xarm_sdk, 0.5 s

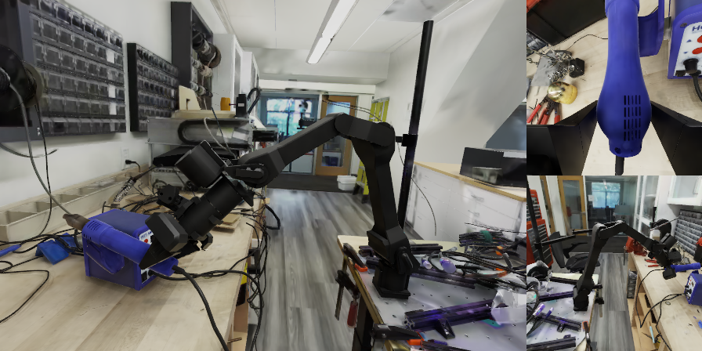R 497 163 117, 68 27 -68, -7 -90 -42, 51. Camera 295 578 367, 4 -98 -19, -100 -5 5
arm.set_servo_cartesian([496.7, 162.8, 117.3, -148.3, -36.4, -24.6])
arm.set_gripper_position(506)

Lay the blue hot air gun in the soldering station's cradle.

arm.set_servo_cartesian([522.4, 140.9, 122.3, -142.5, -37.4, -28.2])
arm.set_gripper_position(99)
